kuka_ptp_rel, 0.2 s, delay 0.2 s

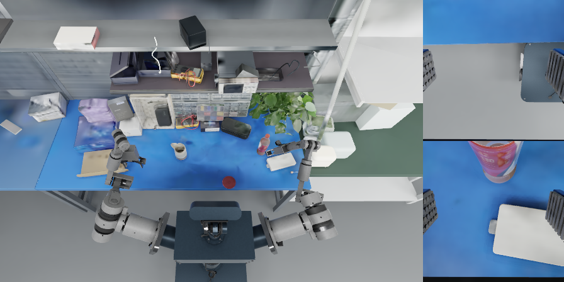R joints -76 84 126 -111 38 112 -23, 515 -383 157, 35 24 -90, 41 -91 -8, 81. L joints 40 79 -91 -110 -55 150 -53, 368 441 251, -4 3 -100, -3 -100 -3, 81. Camera -175 22 1461, 51 -1 -86, 0 -100 1

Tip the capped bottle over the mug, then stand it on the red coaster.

R: PTP_REL {A1 -5.28, A2 2.00, A3 1.30, A4 -1.25, A5 4.47, A6 -8.51, A7 -5.27}
